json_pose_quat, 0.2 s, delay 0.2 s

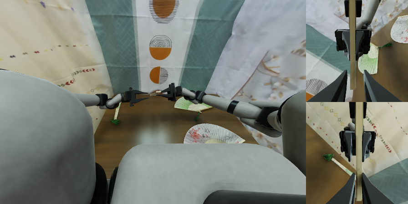R 437 26 214, -14 99 -2, 69 11 72, 9. L 425 92 213, 12 -99 -2, -70 -7 -71, 23. Base. Camera 63 58 533, 70 0 -72, -1 -100 0
{"right": {"position": [0.437, 0.026, 0.214], "rotation": [0.307, -0.221, -0.678, -0.630], "gripper": 0.009}, "left": {"position": [0.425, 0.092, 0.213], "rotation": [0.226, 0.310, -0.641, 0.664], "gripper": 0.023}, "base": [0.000, 0.000, 0.000]}

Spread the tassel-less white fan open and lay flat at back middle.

{"right": {"position": [0.437, 0.026, 0.215], "rotation": [0.307, -0.221, -0.677, -0.631], "gripper": 0.000}, "left": {"position": [0.426, 0.086, 0.215], "rotation": [0.224, 0.314, -0.632, 0.672], "gripper": 0.024}}
